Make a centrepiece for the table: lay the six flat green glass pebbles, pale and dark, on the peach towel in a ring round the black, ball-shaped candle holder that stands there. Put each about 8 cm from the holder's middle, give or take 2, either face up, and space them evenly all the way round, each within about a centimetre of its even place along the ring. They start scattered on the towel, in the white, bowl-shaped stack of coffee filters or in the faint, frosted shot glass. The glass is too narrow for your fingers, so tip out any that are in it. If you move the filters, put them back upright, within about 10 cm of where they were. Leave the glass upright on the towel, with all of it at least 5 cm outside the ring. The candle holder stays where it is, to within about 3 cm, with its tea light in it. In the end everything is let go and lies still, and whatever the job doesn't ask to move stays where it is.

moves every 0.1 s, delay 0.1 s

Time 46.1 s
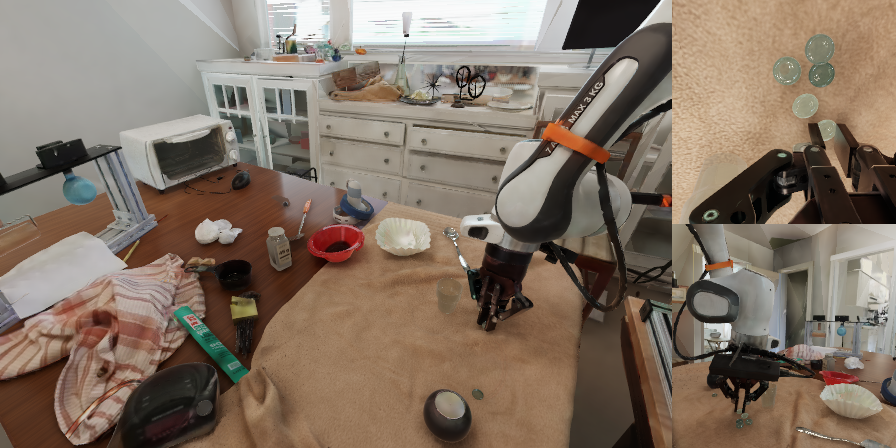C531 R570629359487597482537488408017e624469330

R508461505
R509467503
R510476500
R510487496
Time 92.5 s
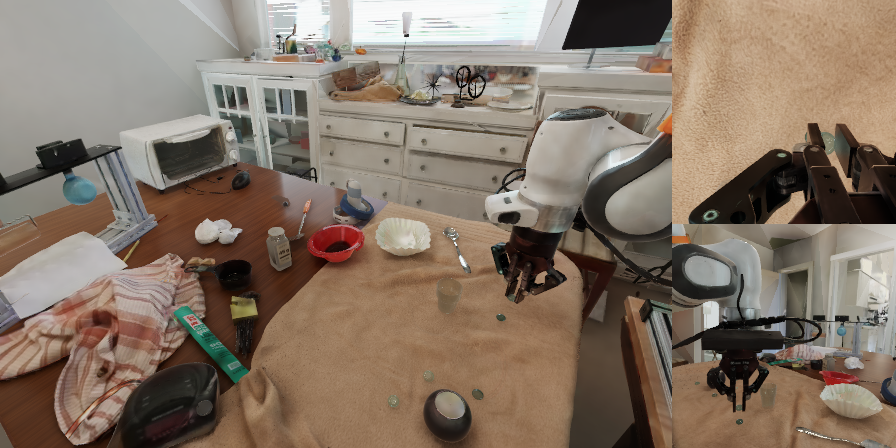C531 R585620367500600500550500413017e640464324

hold
R496500491501501500490
R492498483
R486498471501503499490
R481498462501503500490
R479498458501503500490
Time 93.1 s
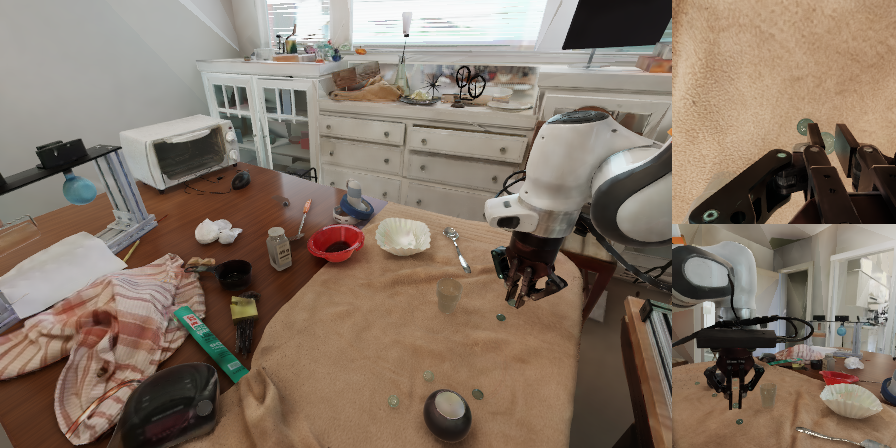C531 R582619361501600501548500412017e640463322

R480498456501503500490
R480499457502504500490
R481499457502504500490
R480499458502504500490
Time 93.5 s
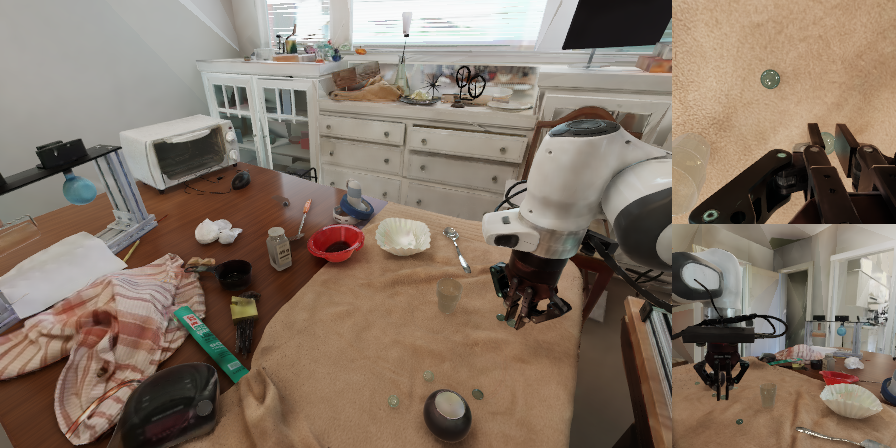C531 R576619348501600502545501411017e639463319

R480500458501503500490
R480500458501503500490
R480500458501504499490
R479500457501504499490
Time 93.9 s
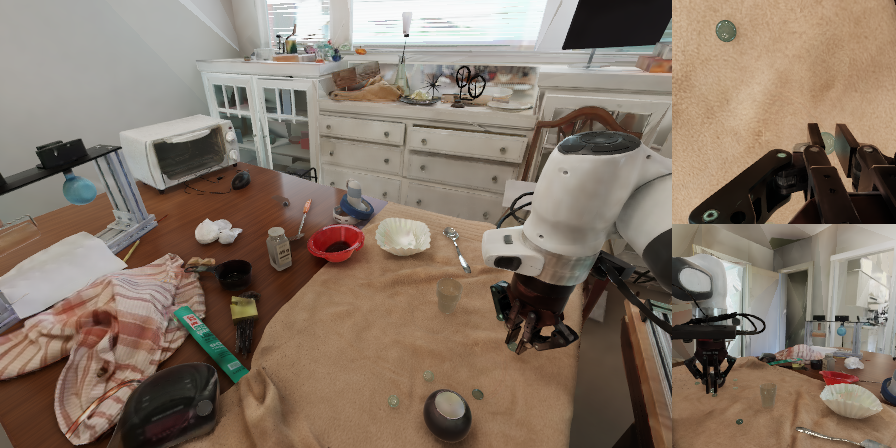C531 R571619335501600504542503409017e638463316

R477501457501504499490
R475501457501504499490
R474503457501504499490
R474506457501503498490
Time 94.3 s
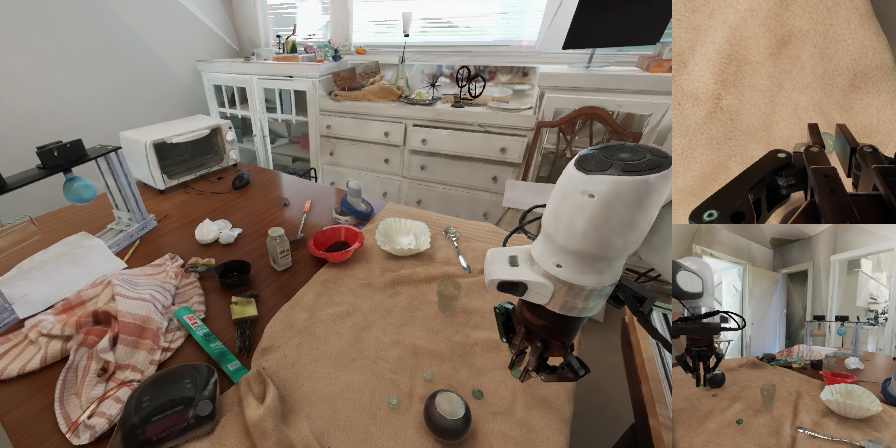C531 R566618323501600505538504408017e637463314

R474510457501503498490
R479510469500502498490
R481516472500502498490
R483519475499502498490
